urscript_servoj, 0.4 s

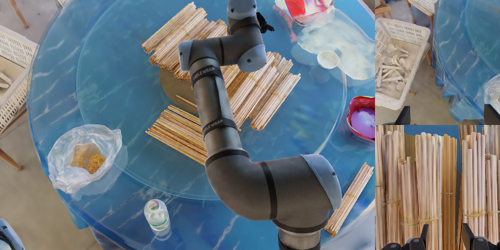R joints -70 -133 -57 -77 84 45, 800 -273 135, 9 -8 -99, -44 -90 3, 44. L joints -44 -52 -111 -85 70 42, 374 455 405, 49 3 -87, 0 -100 -3, 88. Camera 61 -241 1223, 41 8 -91, 19 -98 0
servoj([-1.2296, -2.3237, -0.9873, -1.3466, 1.4665, 0.7915]) # right
rq_move(125) # right
servoj([-0.7601, -0.9120, -1.9307, -1.4751, 1.2242, 0.7384]) # left
rq_move(0) # left

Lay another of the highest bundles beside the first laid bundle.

servoj([-1.2128, -2.3803, -0.9155, -1.3629, 1.4620, 0.8083]) # right
